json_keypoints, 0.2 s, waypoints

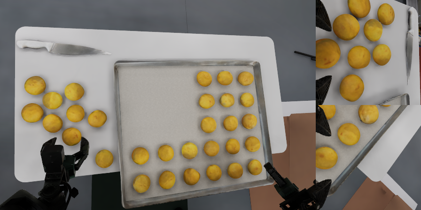R 267 -459 123, 35 -35 -87, -71 -71 0, 83. L 424 340 58, 64 0 -77, 0 -100 0, 84. Camera 449 196 857, 11 -23 -97, -2 -97 23
{"right": {"points": [224.0, -417.1, 227.3, 302.8, -423.2, 123.5, 230.2, -495.6, 123.3]}, "left": {"points": [347.7, 339.7, 150.4, 424.3, 287.8, 58.1, 424.2, 391.5, 58.0]}}

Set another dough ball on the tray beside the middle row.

{"right": {"points": [224.0, -416.9, 227.3, 302.9, -423.0, 123.4, 230.2, -495.4, 123.2]}, "left": {"points": [347.8, 339.0, 150.3, 424.6, 287.3, 58.1, 424.5, 390.6, 57.9]}}
